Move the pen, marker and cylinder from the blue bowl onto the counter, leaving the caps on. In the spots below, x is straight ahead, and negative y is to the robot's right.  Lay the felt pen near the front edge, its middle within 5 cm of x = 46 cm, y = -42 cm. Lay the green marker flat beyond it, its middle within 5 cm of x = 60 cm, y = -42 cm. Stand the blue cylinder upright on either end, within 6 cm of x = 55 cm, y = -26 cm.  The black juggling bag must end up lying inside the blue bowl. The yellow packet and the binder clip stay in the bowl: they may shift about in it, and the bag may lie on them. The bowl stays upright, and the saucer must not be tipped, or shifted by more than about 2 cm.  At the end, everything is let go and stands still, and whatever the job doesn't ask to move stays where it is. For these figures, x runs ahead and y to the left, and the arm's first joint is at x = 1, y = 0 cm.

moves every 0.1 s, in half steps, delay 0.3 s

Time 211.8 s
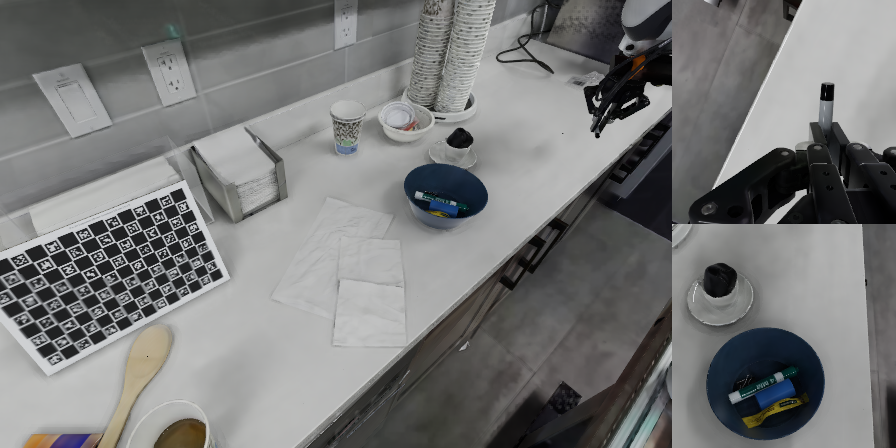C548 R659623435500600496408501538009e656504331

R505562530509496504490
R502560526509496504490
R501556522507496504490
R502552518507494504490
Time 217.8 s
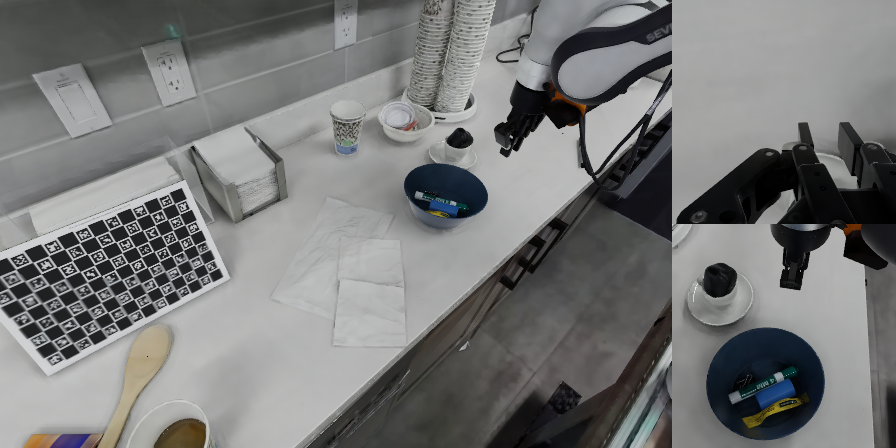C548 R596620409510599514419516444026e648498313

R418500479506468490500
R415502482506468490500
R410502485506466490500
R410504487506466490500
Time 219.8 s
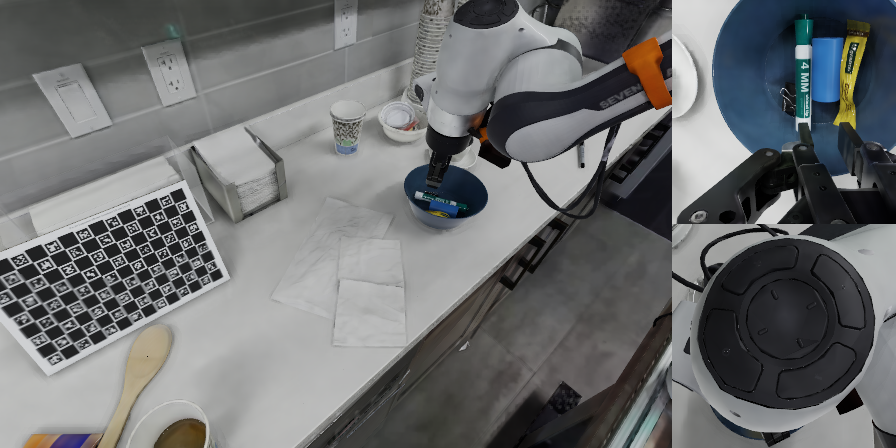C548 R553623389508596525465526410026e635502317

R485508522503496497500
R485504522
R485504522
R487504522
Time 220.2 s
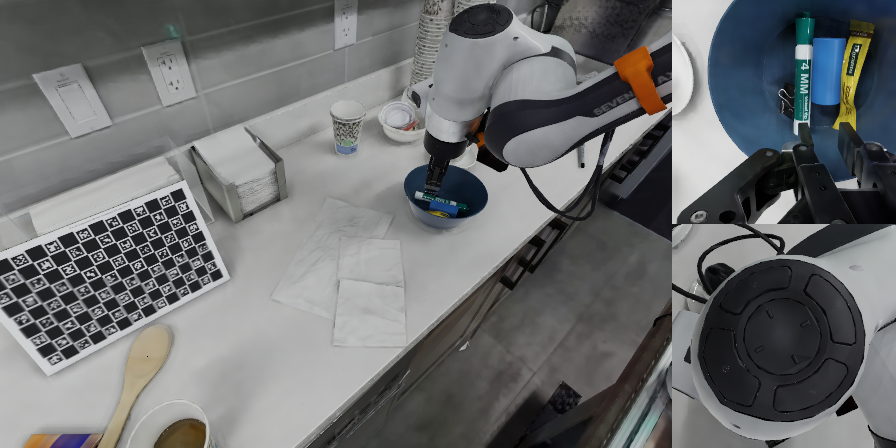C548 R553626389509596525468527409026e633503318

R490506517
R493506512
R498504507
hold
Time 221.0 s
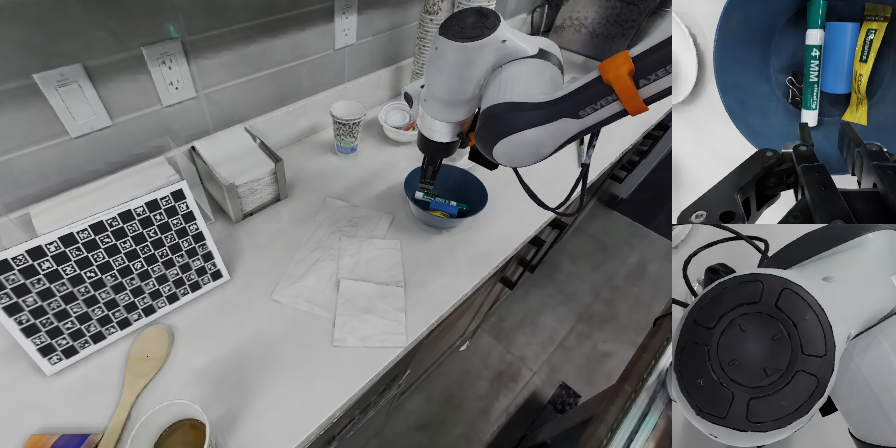C548 R550627392509596527470528409026e631504320

R505496497
R506496499
R504496499
R504496499
R501496498
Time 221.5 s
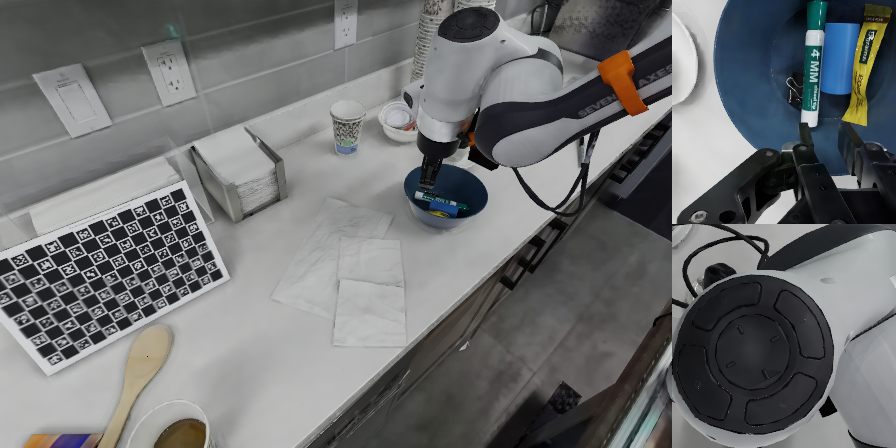C548 R550627392509596527470528409026e631504320

R501496498
hold
hold
hold
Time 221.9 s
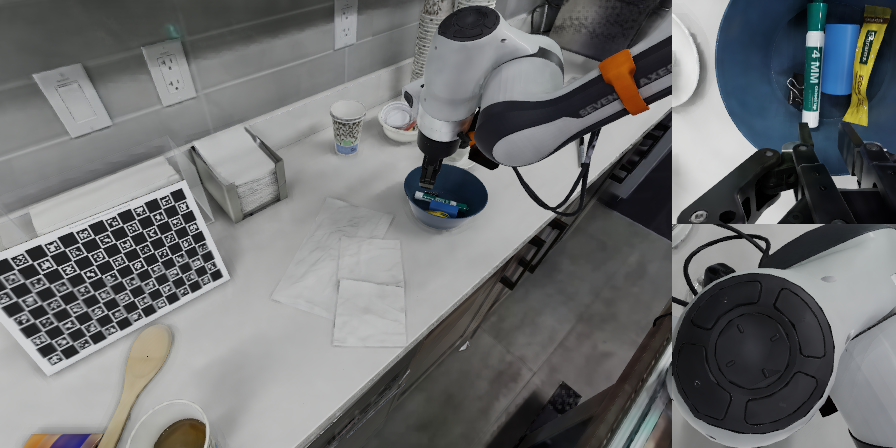C548 R550626392510596527469529409026e631504320

R501502498
R501502498
R506530507
R509552512
R508560516
R499566521
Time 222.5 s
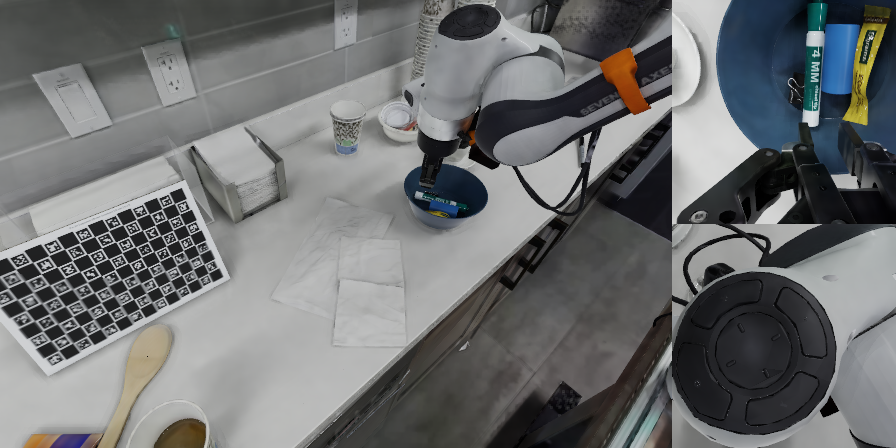C548 R551626392510596527469529409026e631504320

R493562520
R488556519500500506500
R487540516500500506500
R485534514500498506500
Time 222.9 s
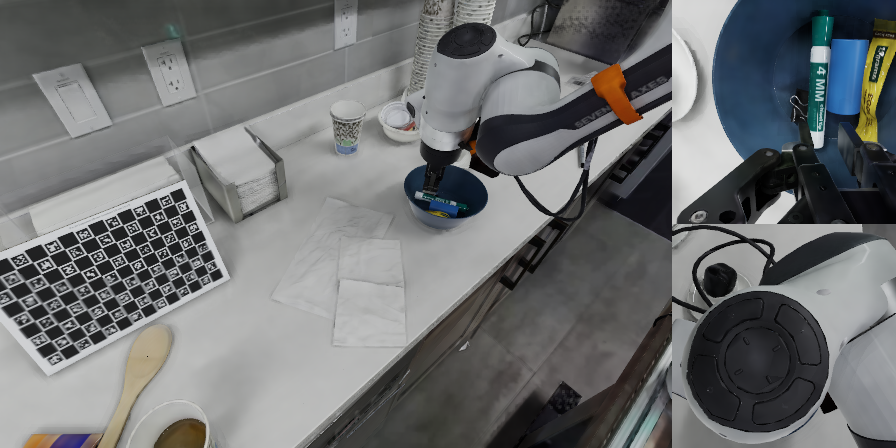C548 R554631393512595527469530410026e630505322

R483530515500498506500
R484530516501498506500
R485534516500498506500
R485538514500498506500
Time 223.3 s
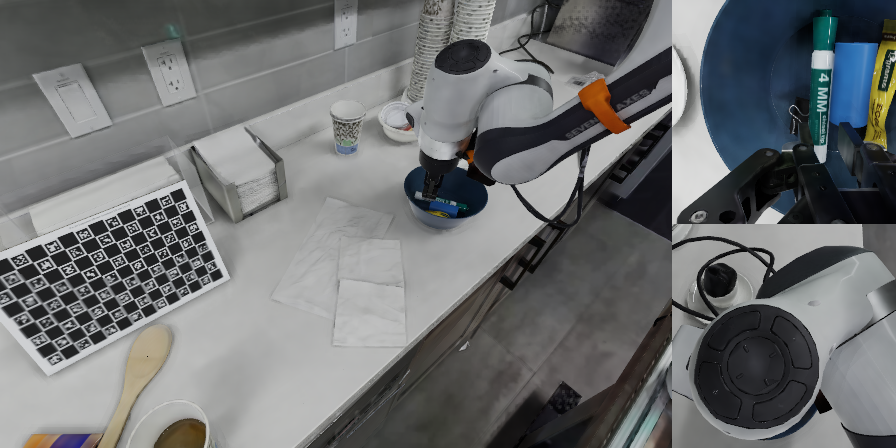C548 R555637394512596527469529410026e628507324

R484542512
R486546512
R487546507
R487546505
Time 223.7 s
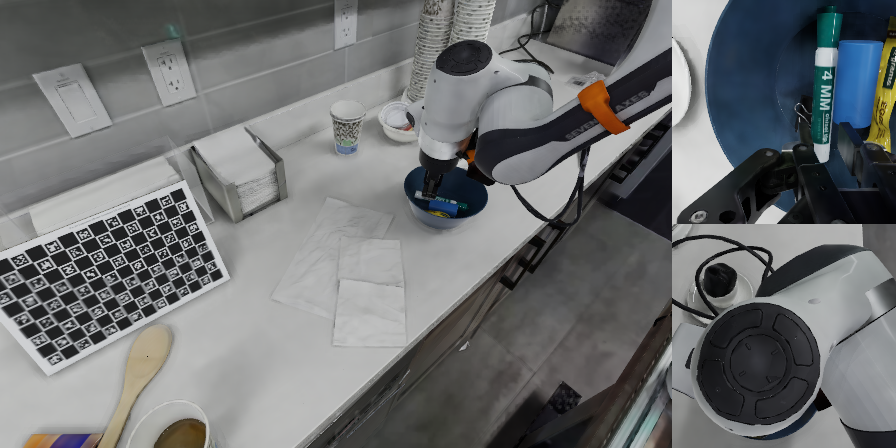C548 R555637396511595528469530410026e628507325

R486546501
R488546501
R487544499
R487544499
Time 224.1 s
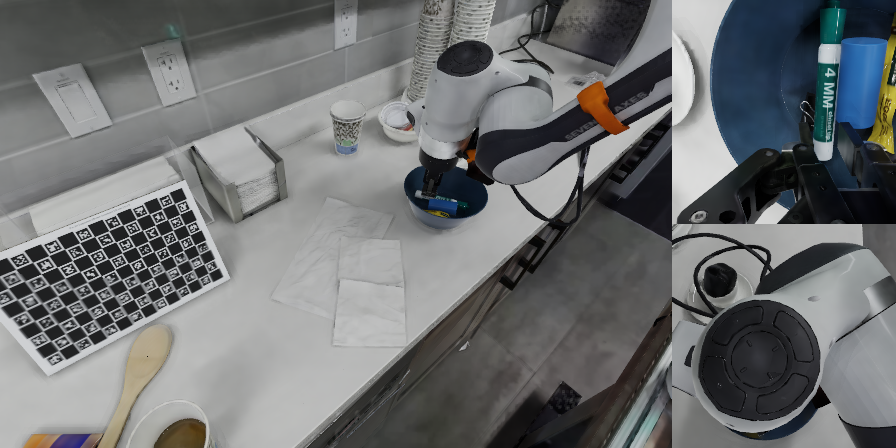C548 R554638397511595529469531410026e628508325

R487544499
R487544499
R487544499
R487544499
R487544499
R487544499
R487544499
R500500500500500500500
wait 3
R498496499
R495492495498500500500
R491494496497500503500
R484498496
R483502496495500503500
R481504497495500503500
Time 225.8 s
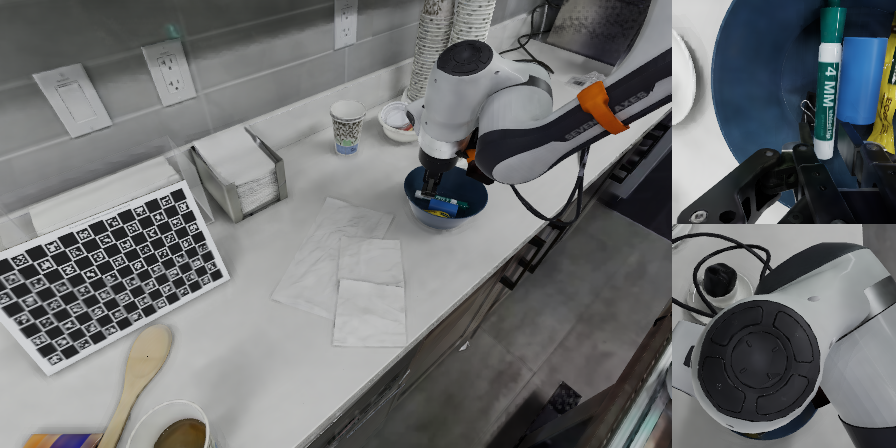C548 R554637397511595529469531410026e628508325

R481504499495500503500
R481504499
R484504500
R483506498
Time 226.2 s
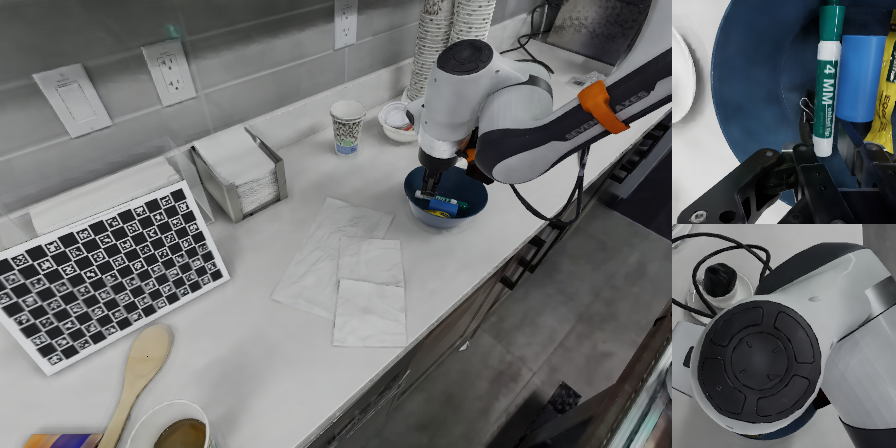C548 R554637397510595529469531410026e628508325

R483506498
R485506500
R490506502
R495506503
R499504504
hold
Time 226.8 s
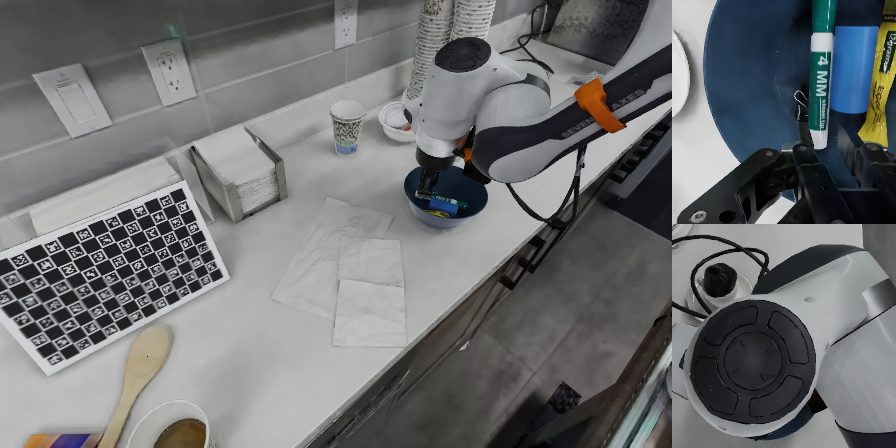C548 R552637396509596528468529410026e628508325

hold
hold
hold
hold
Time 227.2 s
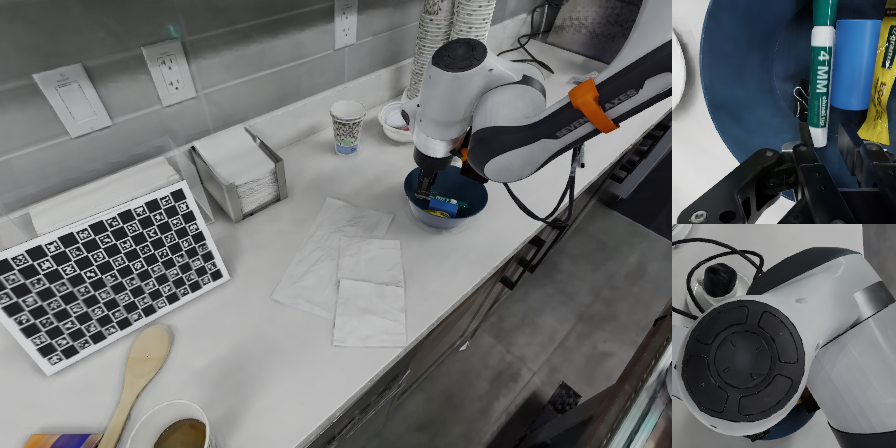C548 R551638397509596527469529409026e627509326

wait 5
R504506501
R507514502504500499500
R507514502
R509520502
R510522506
R510524506506500499500
R508524508508500500500
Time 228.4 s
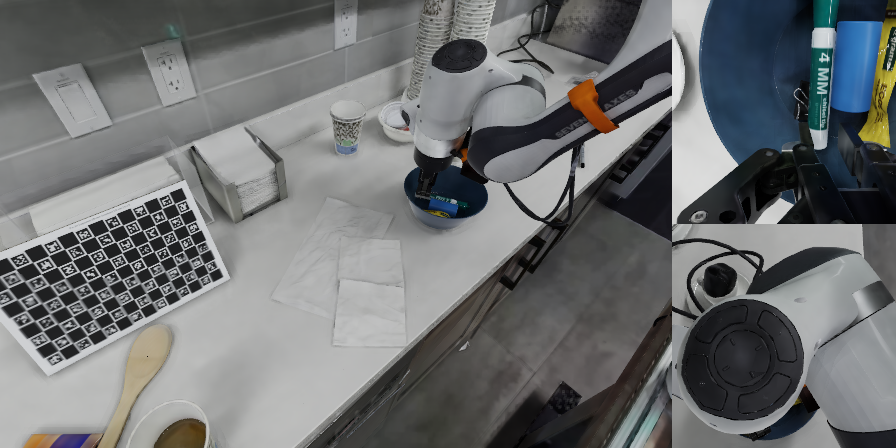C548 R552638397509596527469528409026e627509326

R506524509508500500500
R504522507509502502500
R501520506507502502500
R499516504507502504500
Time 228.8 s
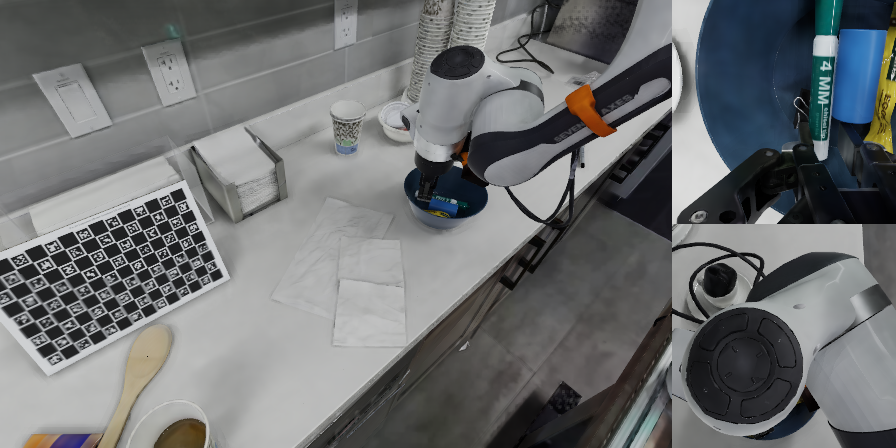C548 R553640397511596527470529409026e626509327

R497512505507502504500
R495510505507500504500
R495508503507500504500
R495508503505500505500
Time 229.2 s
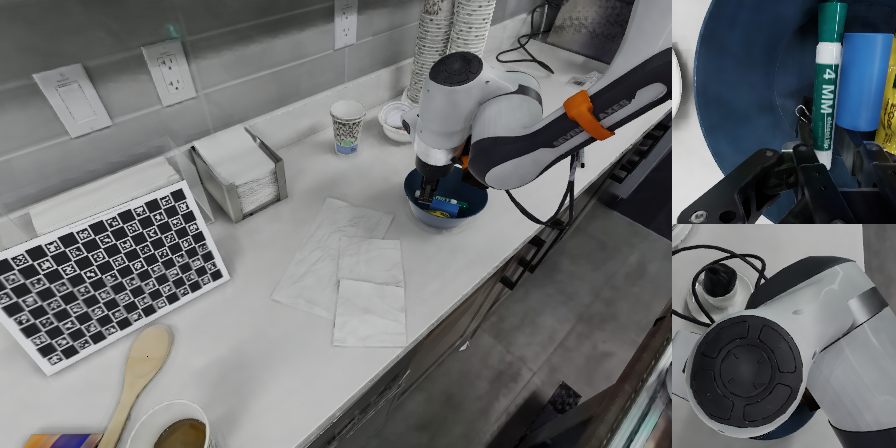C548 R554642397512595528470530409026e626510328

R495508503505500505500
R496508501505502505500
R498506500
hold
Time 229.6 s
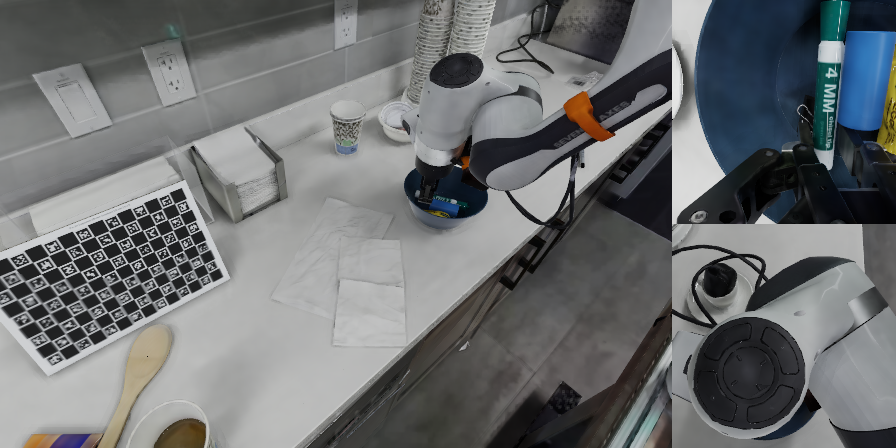C548 R554642398512595529470531410026e626510328

hold
hold
hold
R500498500500500500474
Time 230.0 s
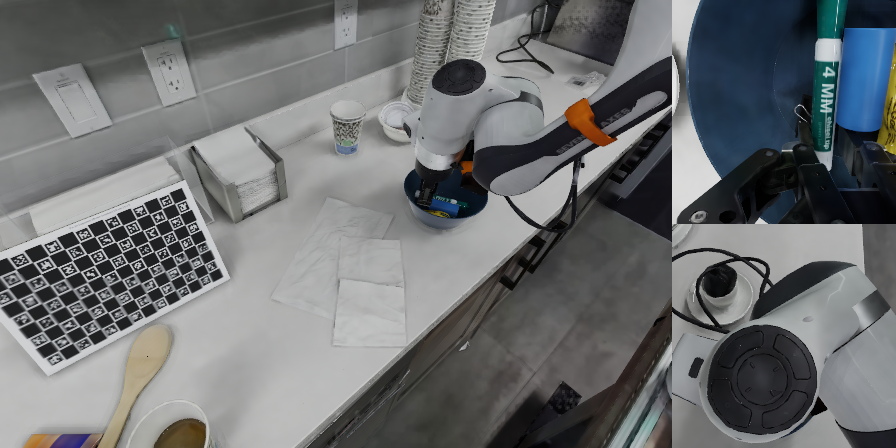C548 R554644398510595530469532410026e625510328

R500498500500500500474
R500498500500500500477
R500498500500500500483
R500498500500500500483
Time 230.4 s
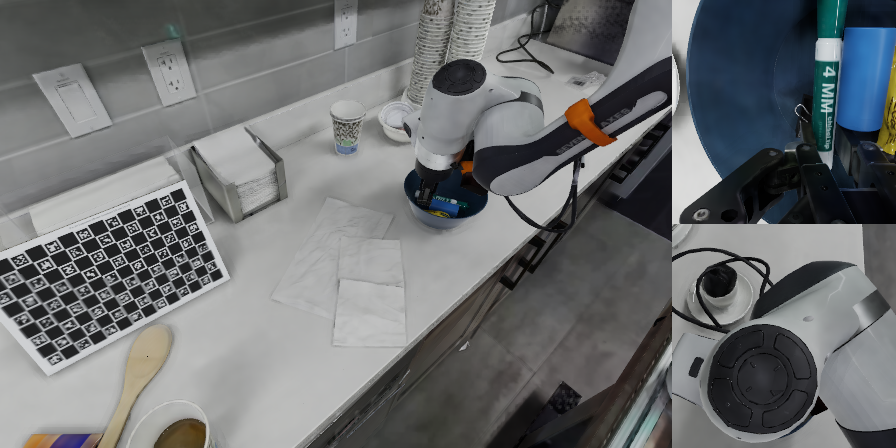C548 R554644398510595530469532410019e625510328

R500498500500500500483
R500488500
R500478500
R500440500
R500406500
R503374495
R508356492497498495490
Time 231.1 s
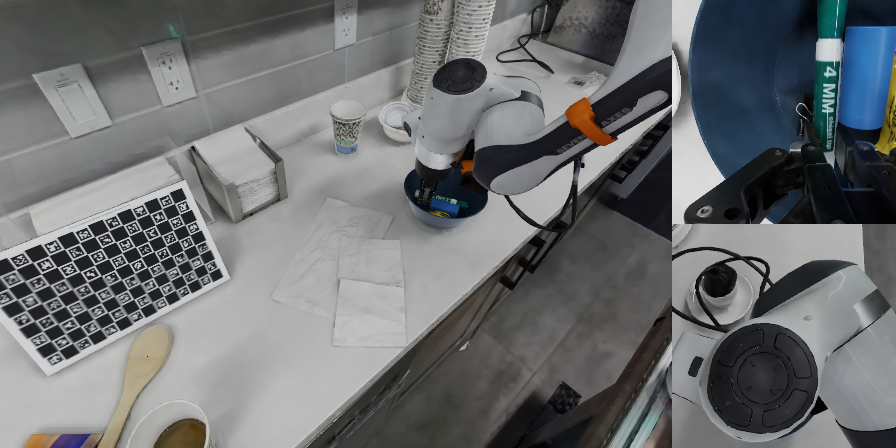C548 R553643398510595531469532411016e626510327

R512392489495498495490
R513436486494496493490
R513478486492496494490
R511502487490498494490
